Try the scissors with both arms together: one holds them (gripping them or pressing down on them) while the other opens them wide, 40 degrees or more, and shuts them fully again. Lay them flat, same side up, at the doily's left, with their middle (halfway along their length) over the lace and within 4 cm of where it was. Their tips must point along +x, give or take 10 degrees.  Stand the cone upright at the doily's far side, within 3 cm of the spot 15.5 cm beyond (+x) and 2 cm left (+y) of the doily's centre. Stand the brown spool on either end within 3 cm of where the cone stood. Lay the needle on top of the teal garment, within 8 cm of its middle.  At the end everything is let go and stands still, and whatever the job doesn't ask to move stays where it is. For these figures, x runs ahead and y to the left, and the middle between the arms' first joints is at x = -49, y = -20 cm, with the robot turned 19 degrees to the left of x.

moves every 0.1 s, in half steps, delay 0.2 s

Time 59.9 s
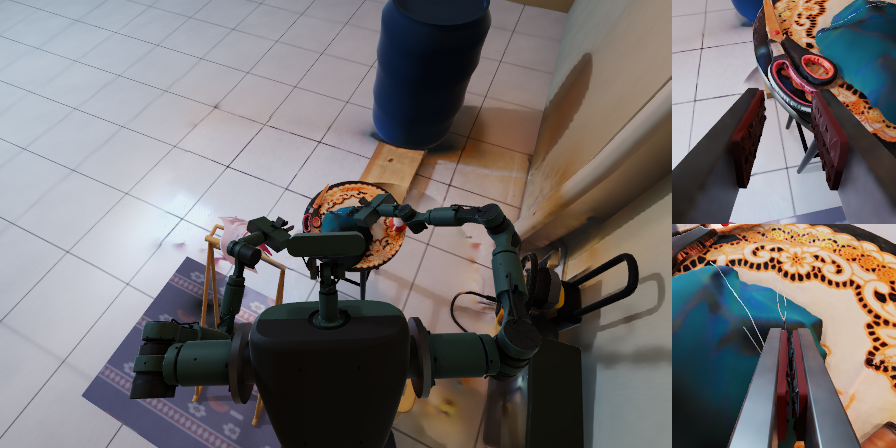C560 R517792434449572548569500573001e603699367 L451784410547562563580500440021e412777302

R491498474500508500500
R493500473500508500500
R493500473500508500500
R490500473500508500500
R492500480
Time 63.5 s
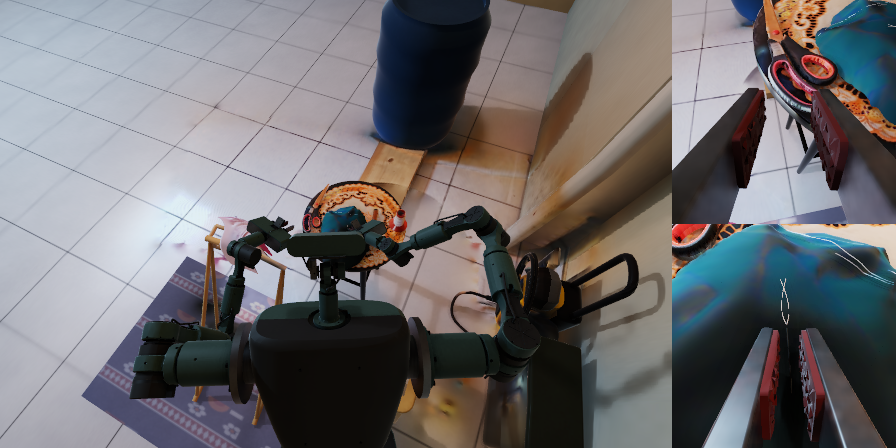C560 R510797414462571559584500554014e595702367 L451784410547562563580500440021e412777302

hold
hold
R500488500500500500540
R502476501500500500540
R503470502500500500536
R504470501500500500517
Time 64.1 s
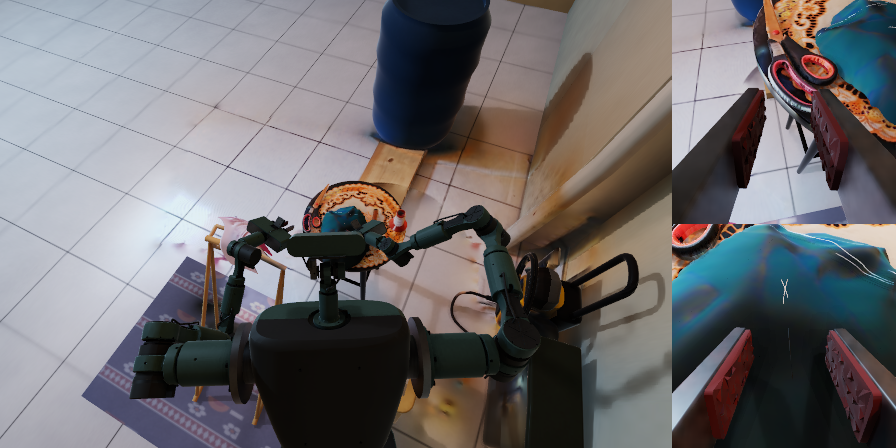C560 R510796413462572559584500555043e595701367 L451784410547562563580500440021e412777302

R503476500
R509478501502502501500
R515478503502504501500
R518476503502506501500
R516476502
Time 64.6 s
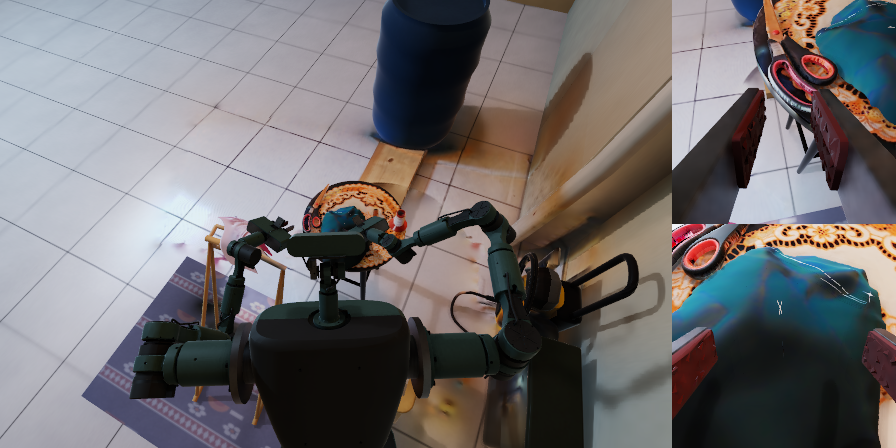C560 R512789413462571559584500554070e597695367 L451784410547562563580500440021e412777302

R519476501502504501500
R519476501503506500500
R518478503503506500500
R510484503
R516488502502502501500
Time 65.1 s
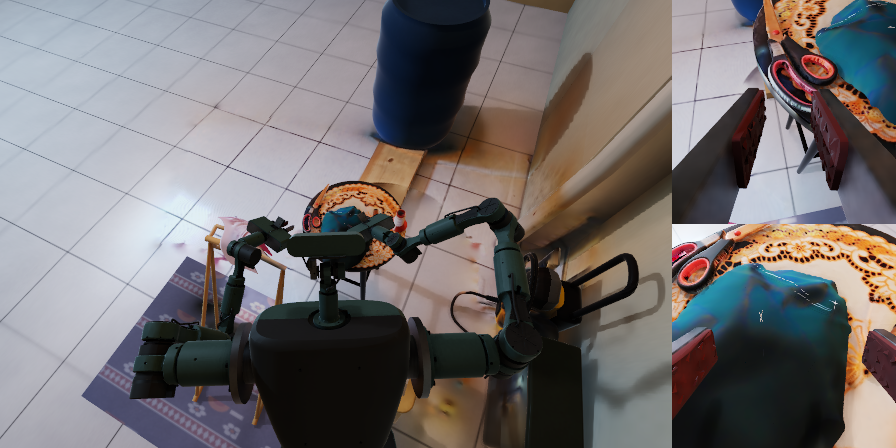C560 R516783414465570562587500550070e601691367 L451784410547562563580500440021e412777302

R522486501502504501500
R525484503502506501500
R523484502503504502500
R524484500503504502500
R526484501502504501500e512480494
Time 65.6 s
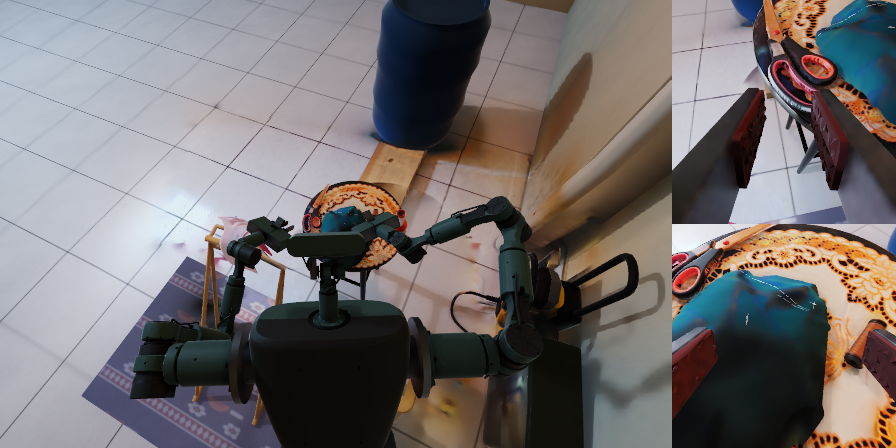C560 R521779414466569564589500546070e605688366 L451784410547562563580500440021e412777302

R525484503502504501500e511478495
R516488502
R517494500501504498500
R524498500503504500500
R529498501502504501500
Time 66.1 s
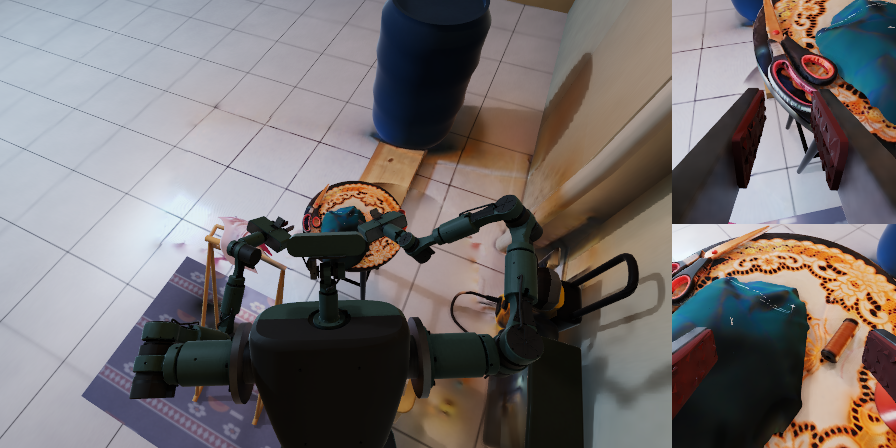C560 R527776414468567567590500544070e609685364 L451784410547562563580500440021e412777302

R529498501502504501500
R529496501
R530496499502504501500
R530498499
R519498501502502501500
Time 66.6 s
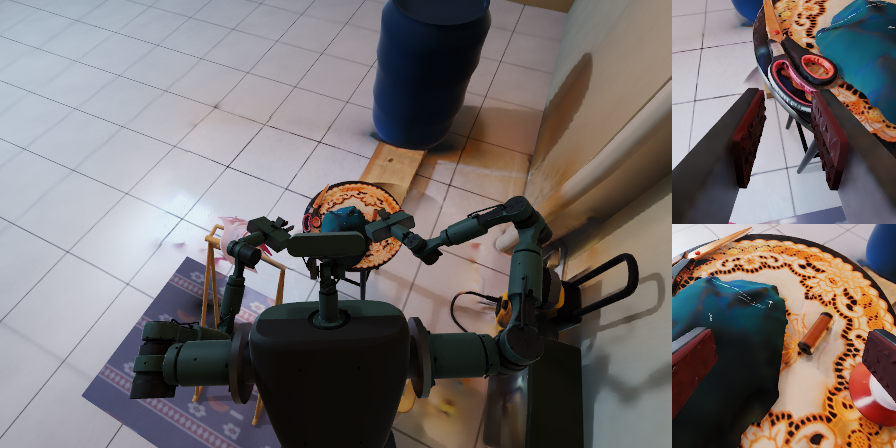C560 R534775414470566569591500540070e614684363 L451784410547562563580500440021e412777302

R519500501502504501500
R524500500
R530500499503504500500
R532500500
R529500501502504501500
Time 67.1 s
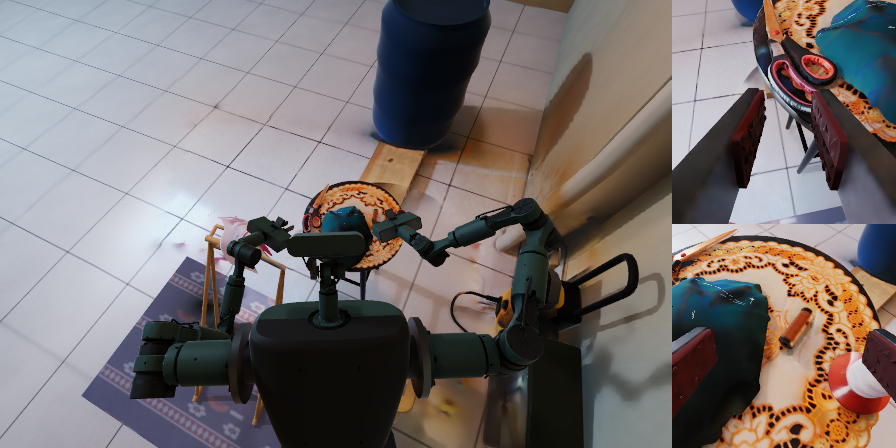C560 R540775414471565571593500538070e619684362 L451784410547562563580500440021e412777302

R529500501
R528500498502504501500
R522500501
R520500500
R526500501502504501500
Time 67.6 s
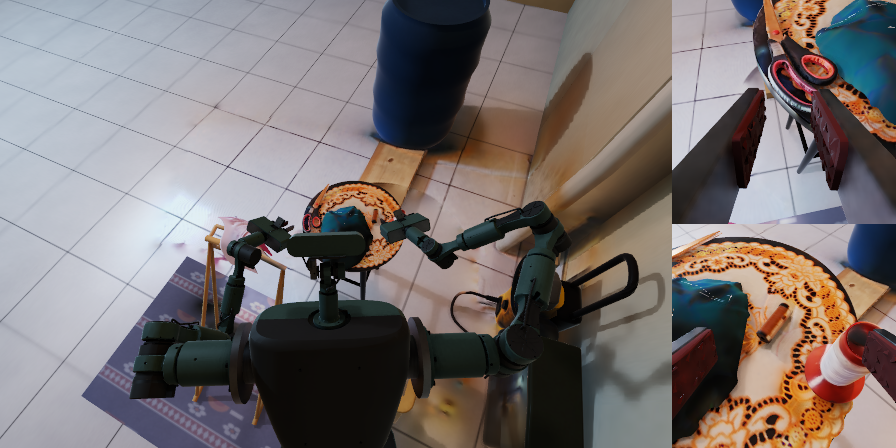C560 R548775414473564573594500534070e625685359 L451784410547562563580500440021e412777302

R529502501
R524502500502504501500e512494494
R524500500e509494494
R522500501
R519500501501502498500
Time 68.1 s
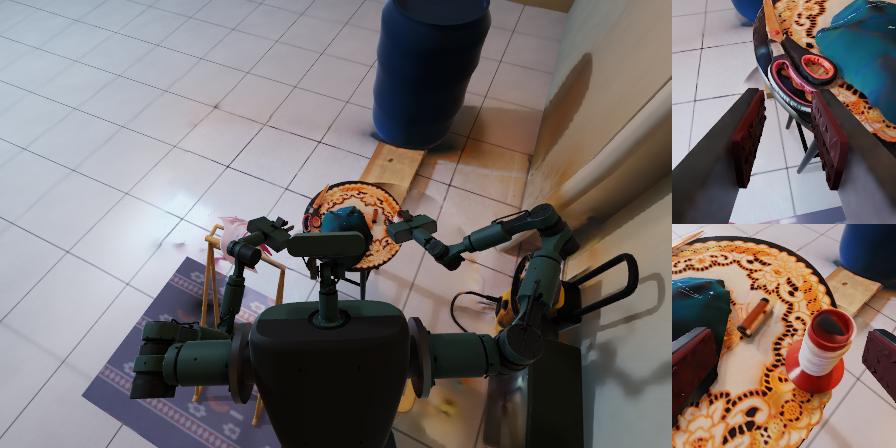C560 R555775414475563574595501532070e629685357 L451784410547562563580500440021e412777302

R517500500
R514500500502502501500
R512500501
R506506502
R504508505
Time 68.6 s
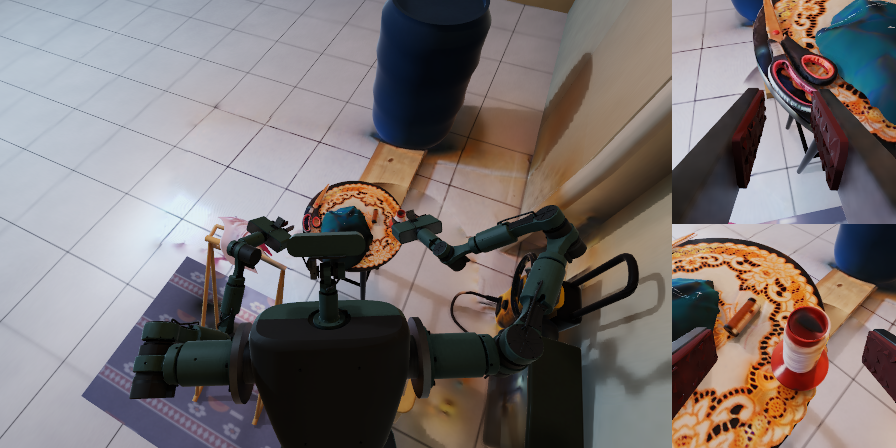C560 R558775414476562575595500530070e631684356 L451784410547562563580500440021e412777302

R502510504
R500508503
R502508504
R502508504500502500500
R500508503
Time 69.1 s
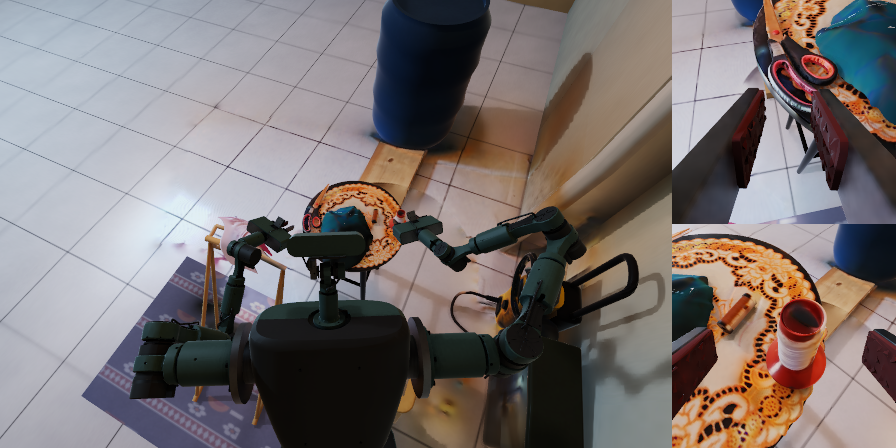C560 R559778415476562575595500530070e632686356 L451784410547562563580500440021e412777302

R500508503
R503508502
R502508504
R502508504
R500508503
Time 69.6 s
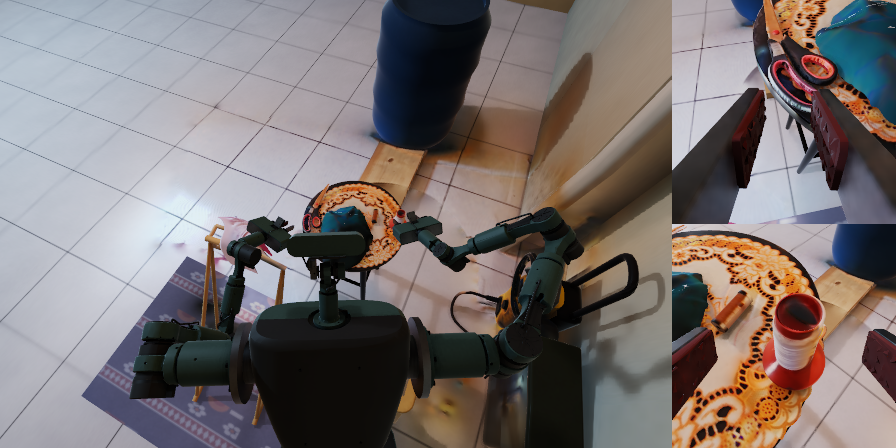C560 R560780416477562575596500529070e631688357 L451784410547562563580500440021e412777302

R500508503
R502504501
hold
hold
hold
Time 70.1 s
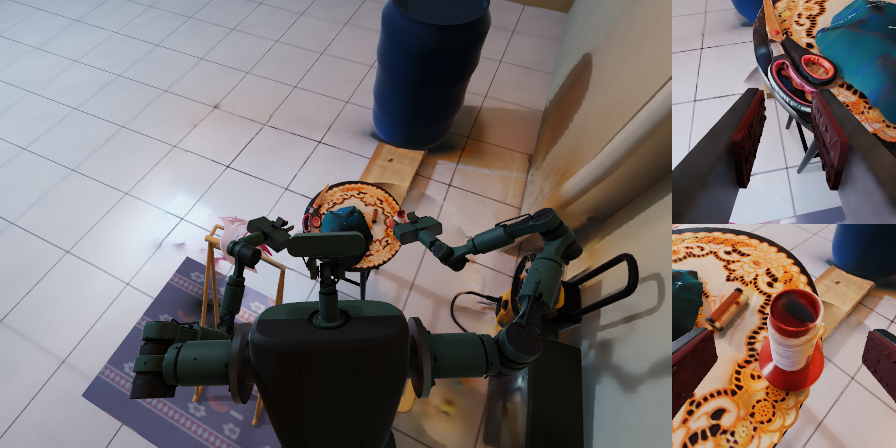C560 R560781416477562575596500529070e631689357 L451784410547562563580500440021e412777302

R498510506
R499520512
R499522512
R499518512500502500500
R499514509
R497514508
R497514510
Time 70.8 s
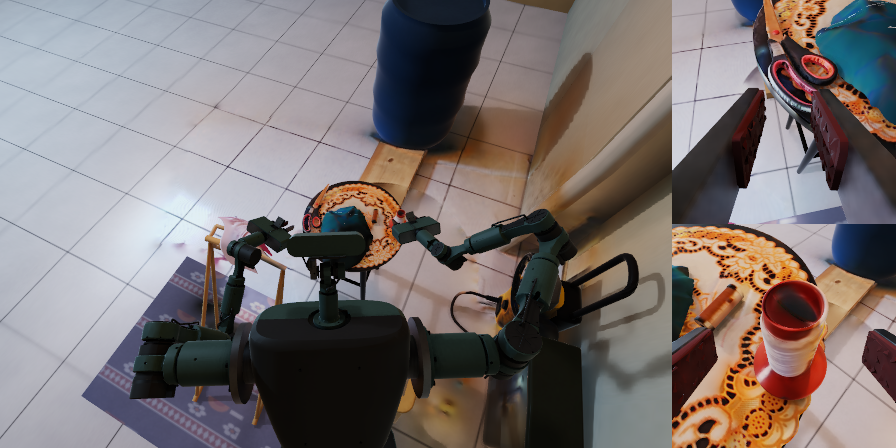C560 R560786419477562575596500529070e630692358 L451784410547562563580500440021e412777302

R497512510
R499510509
R498508506
R498508506
R498508506
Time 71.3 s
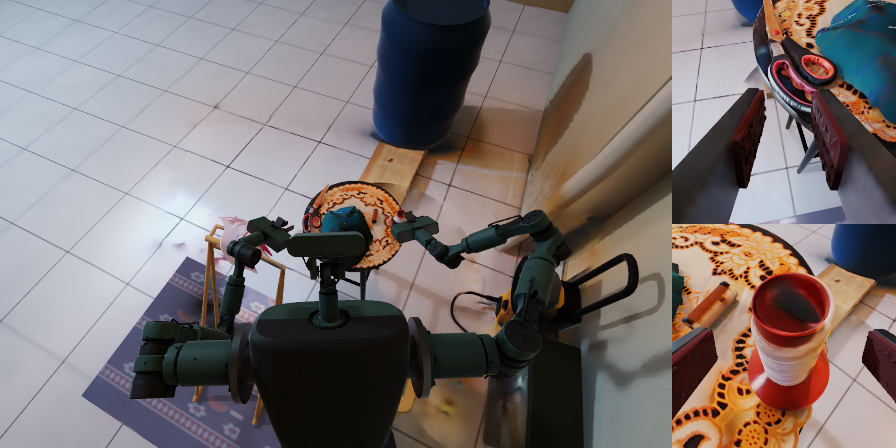C560 R560789421478562575596500528070e628694359 L451784410547562563580500440021e412777302

R499506504
R499504504
R498504506
R497506508
R497506508
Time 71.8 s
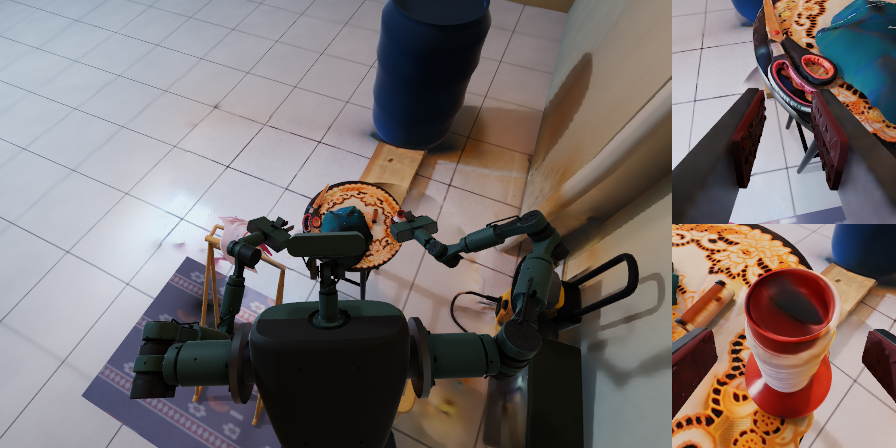C560 R559790423478562575596500528070e628696359 L451784410547562563580500440021e412777302

R498506506
R498506506
R498504506
R498504506
R498504506
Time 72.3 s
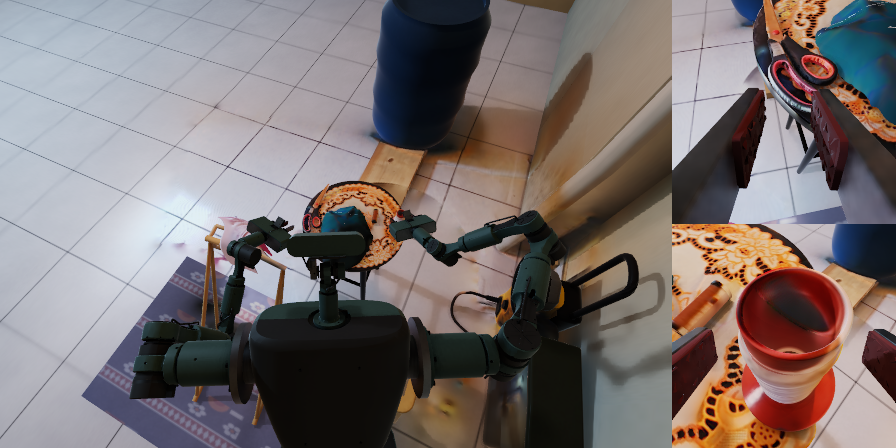C560 R559792424478562575596500528070e627697360 L451784410547562563580500440021e412777302

R498502503500500500491
R499500502500500500491
R500500500500500500482
R500500500500500500482
R500500500500500500482
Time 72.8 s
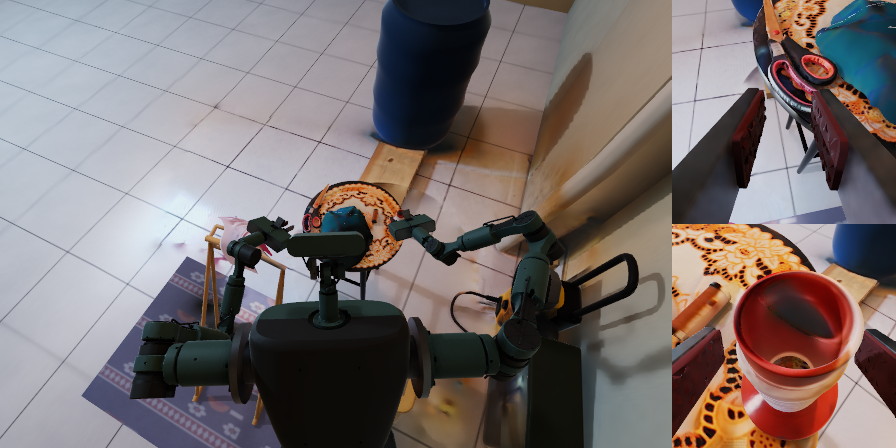C560 R559792425478562575596500529058e626697360 L451784410547562563580500440021e412777302

R500500500500500500482
R500500500500500500482
R500502500500500500482
R500500500500500500491
R500500500500500500491
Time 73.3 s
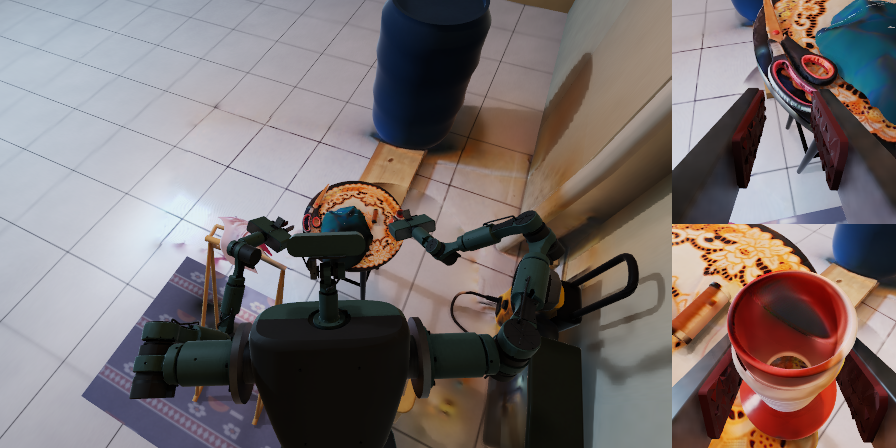C560 R559792425478562575596500529036e626697360 L451784410547562563580500440021e412777302

R500500500500500500491
hold
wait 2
R500488500
R500476500
R500470500
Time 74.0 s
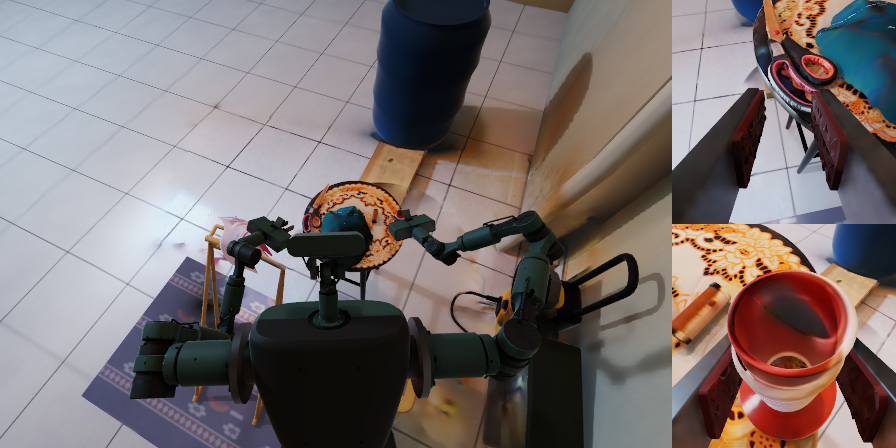C560 R558792425478562575596500528036e626697360 L451784410547562563580500440021e412777302

R502470501
R502472501
R500480500
R491486509
R486488517
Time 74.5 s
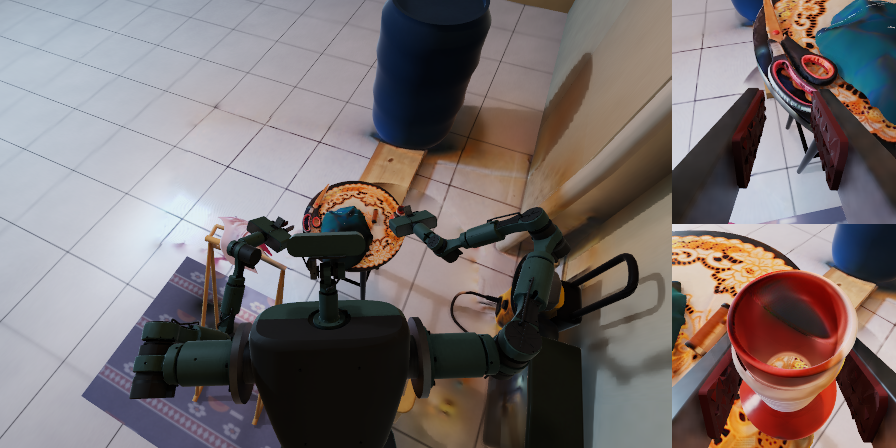C560 R558785425477562575596500529036e627692360 L451784410547562563580500440021e412777302

R482488519500498500490
R482486519
R483486520502498501490
R484488518
R483494517500498500490
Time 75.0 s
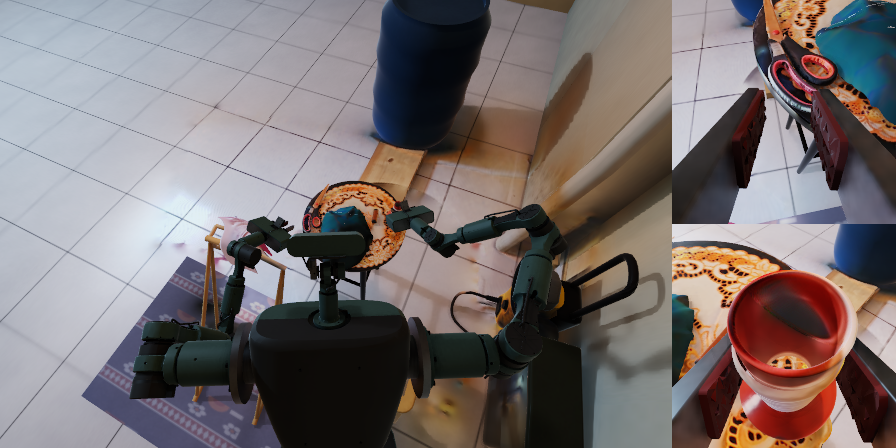C560 R555782429477562575596500529036e624690360 L451784410547562563580500440021e412777302

R480498520
R479500522500498500490
R480500520
R480500520500496500490
R482500522
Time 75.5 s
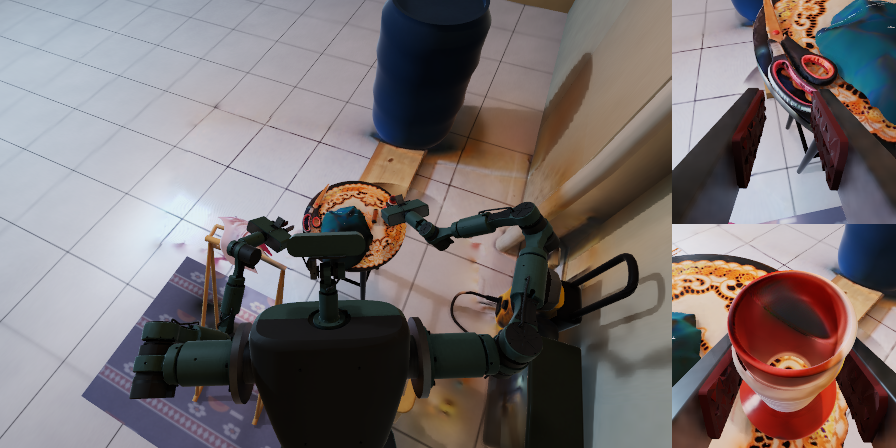C560 R550781435475561575595500531036e620689362 L451784410547562563580500440021e412777302

R482500522
R484500516
R484502516500498500490
R482502519
R479500522500498500490e473498507
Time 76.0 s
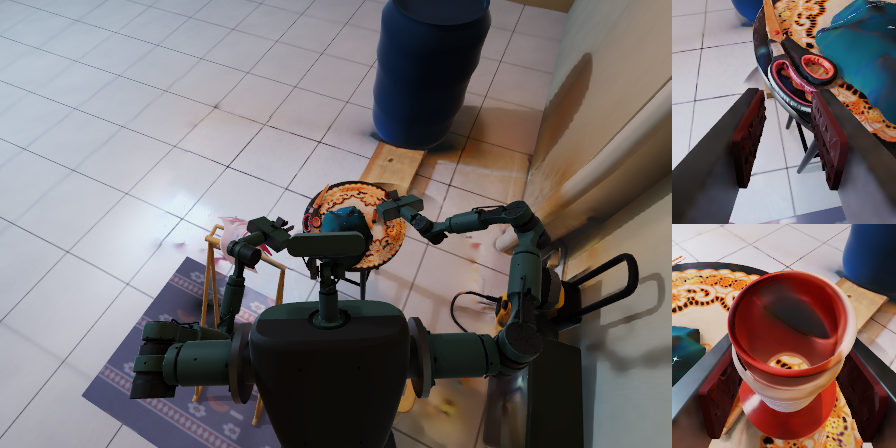C560 R546781440474561574595500533036e616690364 L451784410547562563580500440021e412777302

R479500522
R480500520501496498490
R480500520
R480500520
R484500516
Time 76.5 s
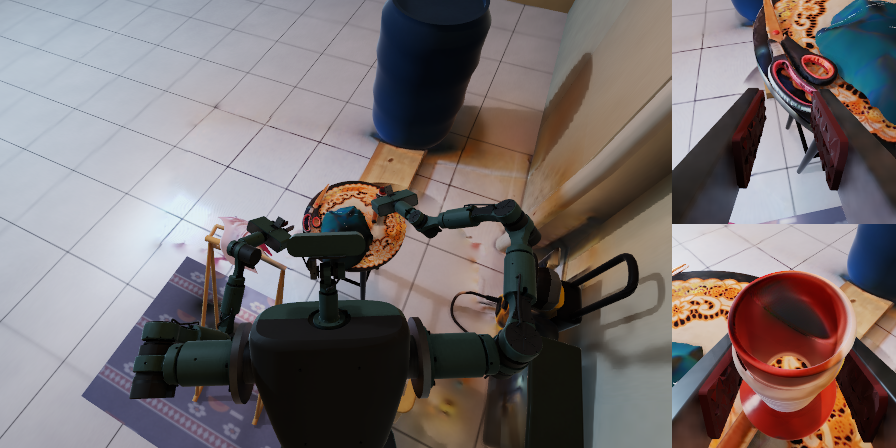C560 R541781445473561574594500535036e610691365 L451784410547562563580500440021e412777302

R484500516500498500490
R482502519
R482502522
R480500520500498500490
R479500522
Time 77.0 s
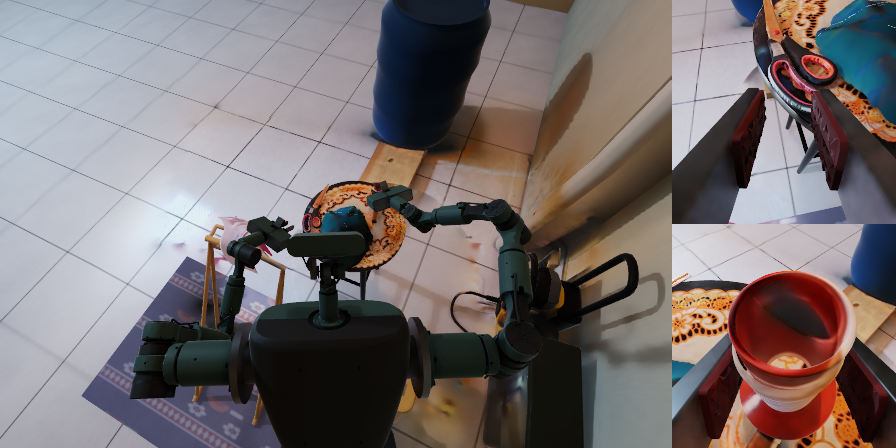C560 R536781450472561574593500536036e605692366 L451784410547562563580500440021e412777302

R479500522500496500490
R479502519
R484502516
R484502516
R483502520500498500490
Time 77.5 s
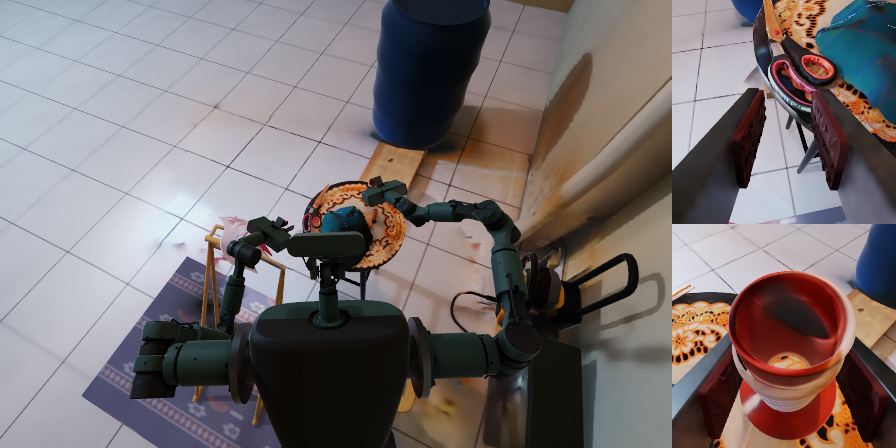C560 R531781456470561573593500538036e599694367 L451784410547562563580500440021e412777302

R480502520
R480504520500498500490
R479502519
R482502519500498500490
R483502517
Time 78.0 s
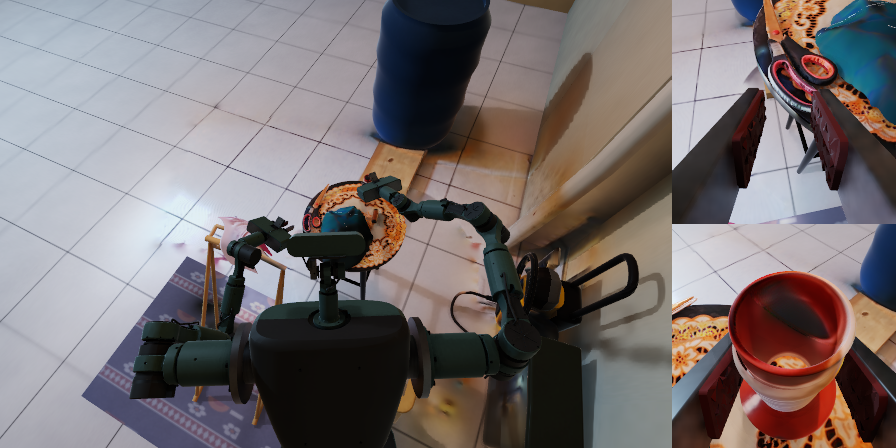C560 R527782461469561573592500539036e593697367 L451784410547562563580500440021e412777302

R486502512
R490510507500498500490
R495516504
R499518502
R499514502
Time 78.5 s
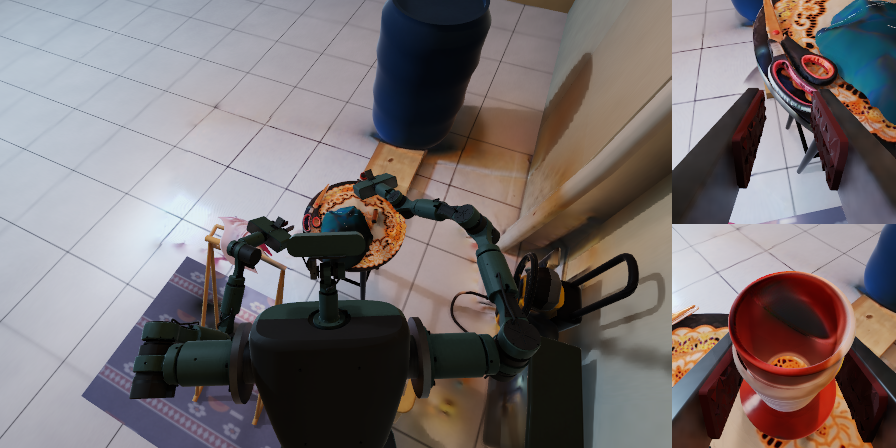C560 R524783464468561572592500540036e588700367 L451784410547562563580500440021e412777302

R499514502
R498512503
R497510500
R497510500
R499510502
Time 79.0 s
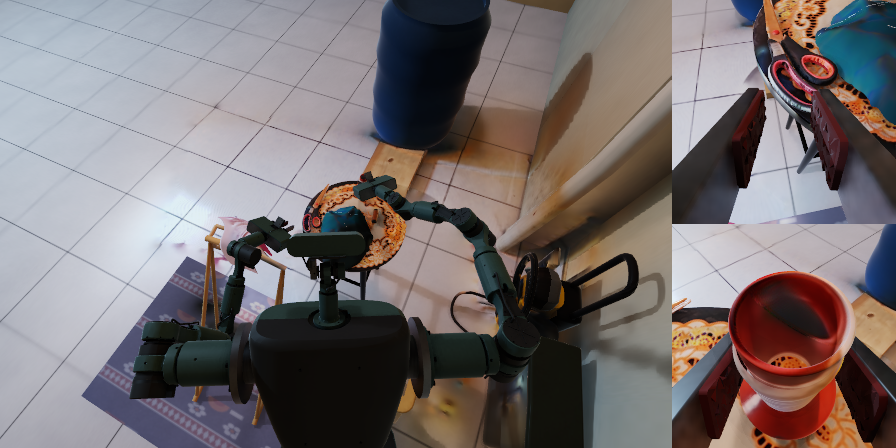C560 R523787465468561572592500540036e587704367 L451784410547562563580500440021e412777302

R499508502
R497508500
R499506502
R500506500
R500508500
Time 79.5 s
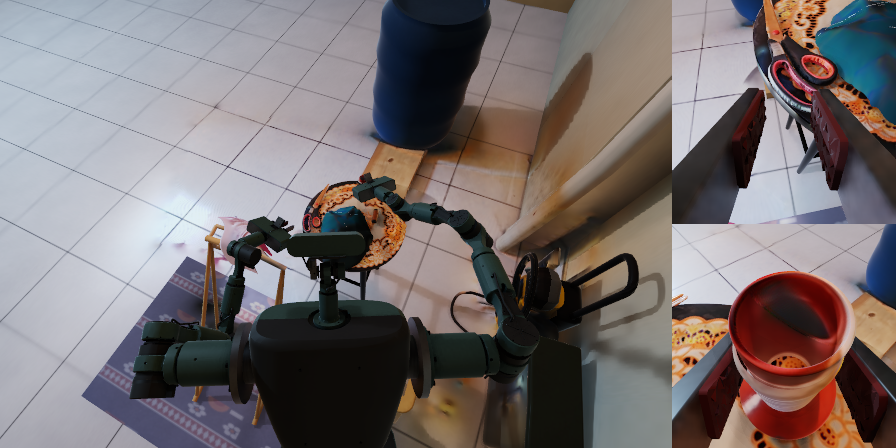C560 R523789465468561572592500540036e586706367 L451784410547562563580500440021e412777302

R500510500
R500508500
R498508499
R500510500
R500506500
